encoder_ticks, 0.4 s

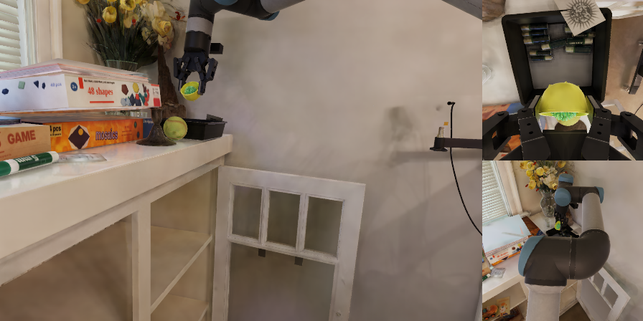R joints -237 -34 37 -88 -81 56, 594 -594 142, 7 15 -99, -92 39 -1, 53. Camera 458 325 103, -2 -98 -18, -100 1 6
-645,1661,2466,1051,1121,2681,53

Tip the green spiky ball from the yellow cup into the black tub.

-653,1687,2430,1072,1117,2656,13
